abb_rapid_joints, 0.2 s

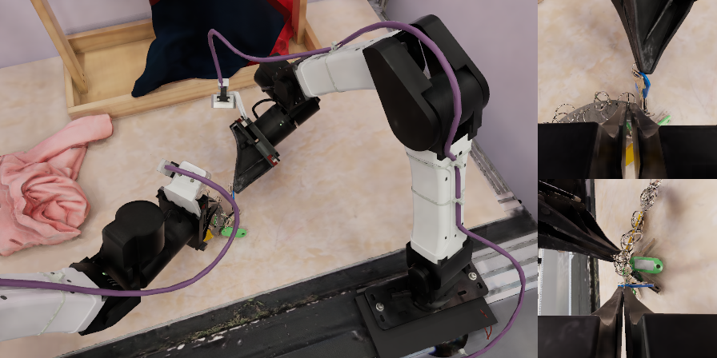R joints 19 113 70 -41 -69 -31, 264 -53 84, -28 89 -35, 65 -9 -75, 2. L joints -56 87 22 49 -8 -2, 236 1 85, 65 -70 -29, -73 -68 -1, 6. Camera -118 3 724, 50 -15 -85, -30 -95 -1
T_ROB_R: MoveAbsJ [19.1,113.5,70.2,-41.0,-68.6,-31.1], vmax, fine, tool0;
T_ROB_R: g_MoveTo 1.6;
T_ROB_L: MoveAbsJ [-56.0,87.5,21.7,48.7,-8.3,-2.2], vmax, fine, tool0;
T_ROB_L: g_MoveTo 5.7;

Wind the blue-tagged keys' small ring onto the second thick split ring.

T_ROB_R: MoveAbsJ [20.3,112.9,67.6,-37.7,-71.9,-28.0], vmax, fine, tool0;
T_ROB_R: g_MoveTo 0.0;
T_ROB_L: g_MoveTo 0.0;
